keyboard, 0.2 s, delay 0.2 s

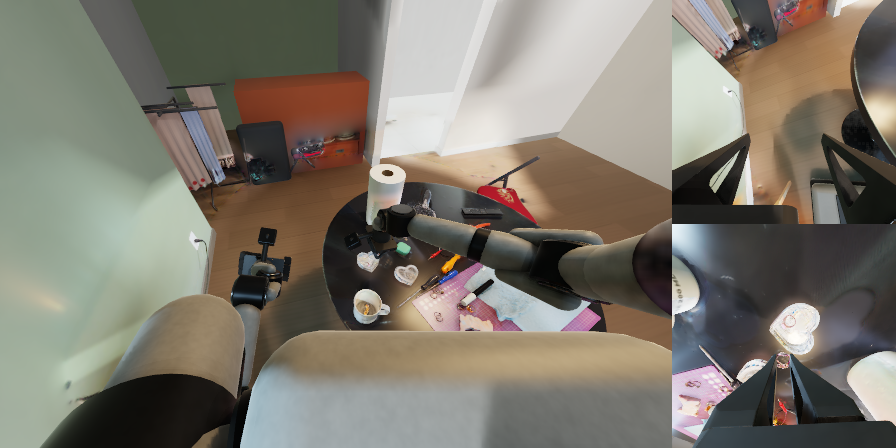R 131 593 441, 1 100 0, -23 1 97, 16. L -206 563 396, -14 64 76, 98 21 -1, 89. Base. Camera 668, 0 72 70, 100 1 0

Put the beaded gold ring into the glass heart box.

R> f12 w4 k1 x4 L> x1 B 0 0 0.1
